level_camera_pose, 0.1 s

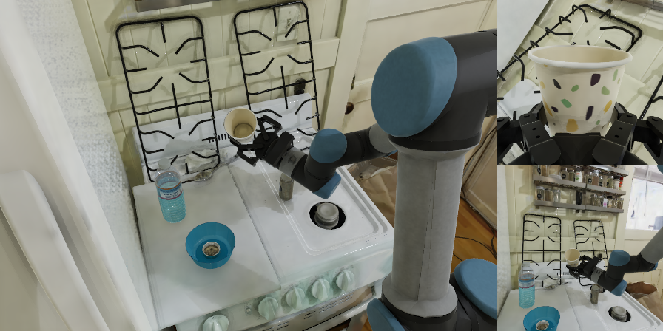R -20 618 816, -78 -18 59, 58 -55 60, 69. Camera 815, 0 68 73, 100 0 0
R495654454422482559558445560069

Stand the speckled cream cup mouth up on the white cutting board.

R484675433412505548546480586069
